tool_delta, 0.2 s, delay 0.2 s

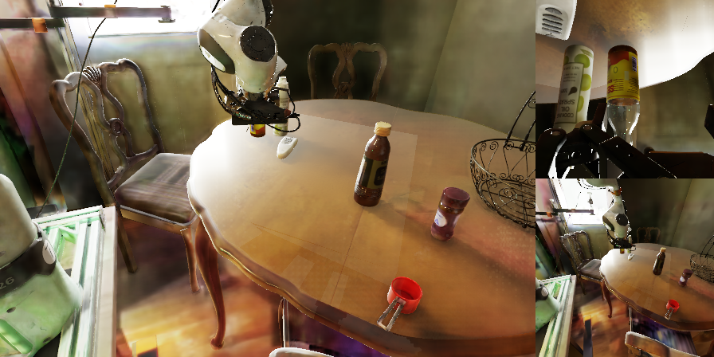R -44 330 880, -8 66 75, -99 -1 -11, 88. Camera 483, 1 55 84, 100 -1 0

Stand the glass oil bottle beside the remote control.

R478480557510486506500
